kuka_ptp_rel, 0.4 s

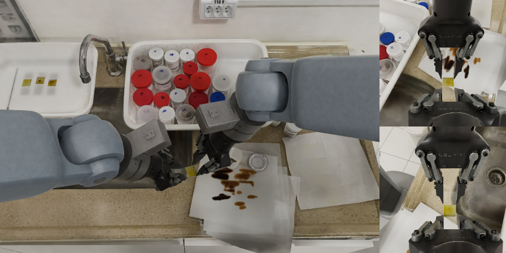R joints -105 -70 64 108 75 -6 -40, 370 -13 99, -13 35 -93, 94 34 0, 24. L joints 96 62 -58 -127 -112 16 6, 358 19 106, 16 -44 -88, -94 -34 0, 24. Camera 121 6 836, 43 -1 -90, -1 -100 0

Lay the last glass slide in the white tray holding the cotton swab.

R: PTP_REL {A1 0.00, A2 0.03, A3 0.03, A4 0.00, A5 0.05, A6 -0.18, A7 -0.05}
R: GRIP(39.5)
L: PTP_REL {A1 -0.43, A2 -0.24, A3 0.17, A4 -0.05, A5 0.06, A6 0.19, A7 0.28}
L: GRIP(16.3)
